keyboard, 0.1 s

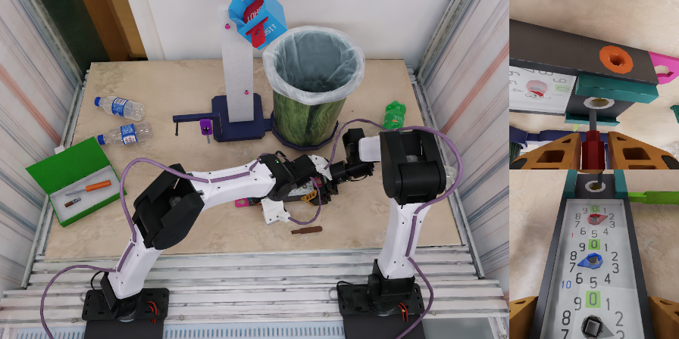R 130 943 479, -85 52 -9, -11 0 99, 68. L 6 905 464, -22 85 48, -91 0 -41, 13. Camera 967, 0 87 49, 100 1 0

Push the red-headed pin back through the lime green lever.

R> x41 L> x6
